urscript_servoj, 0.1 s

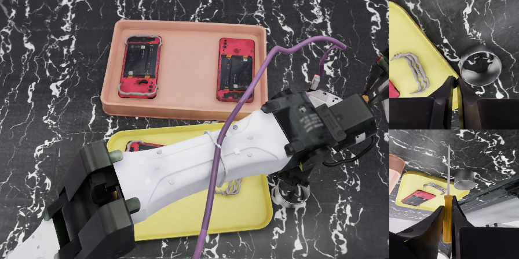R joints -10 116 109 -94 -11 45, 323 -302 157, -15 21 -96, -82 -57 1, 10. L joints -67 139 132 -66 -14 -35, 225 -159 74, 34 -16 -93, -48 -88 -2, 7. Camera -6 -7 710, 44 0 -90, 1 -100 0
servoj([-0.1682, 2.0231, 1.9066, -1.6439, -0.1920, 0.7849]) # right
rq_move(225) # right
servoj([-1.1653, 2.4242, 2.2962, -1.1441, -0.2503, -0.6186]) # left
rq_move(236) # left

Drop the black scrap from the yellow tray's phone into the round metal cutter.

rq_move(255) # right
servoj([-1.1929, 2.4350, 2.3641, -1.1377, -0.2324, -0.5326]) # left
rq_move(255) # left
